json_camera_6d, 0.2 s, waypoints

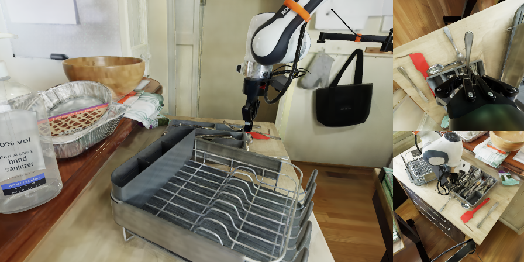R 175 -12 829, -6 93 37, -46 30 -83, 9. Camera 451, 3 -90 -43
{"arm": {"position": [0.175, -0.012, 0.829], "rotation": [0.885, 0.217, -0.412, -0.462, 0.300, -0.835], "gripper": 0.009}}

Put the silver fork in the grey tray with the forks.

{"arm": {"position": [0.126, -0.007, 0.820], "rotation": [0.939, 0.165, -0.303, -0.339, 0.277, -0.899], "gripper": 0.000}}
